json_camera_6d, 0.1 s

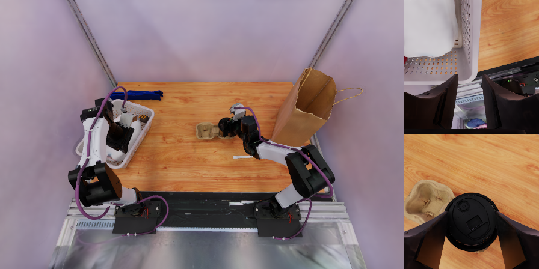R 128 -56 1000, -43 -55 72, 89 -40 23, 72. L -349 61 886, 7 37 93, 93 30 -19, 36. Camera 954, -1 -51 -86
{"right": {"position": [0.128, -0.056, 1.000], "rotation": [-0.161, -0.735, -0.658, 0.889, -0.398, 0.227], "gripper": 0.072}, "left": {"position": [-0.349, 0.061, 0.886], "rotation": [0.353, -0.878, 0.324, 0.933, 0.304, -0.195], "gripper": 0.036}}

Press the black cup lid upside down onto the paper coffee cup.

{"right": {"position": [0.135, -0.039, 0.995], "rotation": [-0.169, -0.735, -0.657, 0.885, -0.406, 0.227], "gripper": 0.065}, "left": {"position": [-0.349, 0.062, 0.886], "rotation": [0.353, -0.877, 0.325, 0.933, 0.304, -0.195], "gripper": 0.037}}
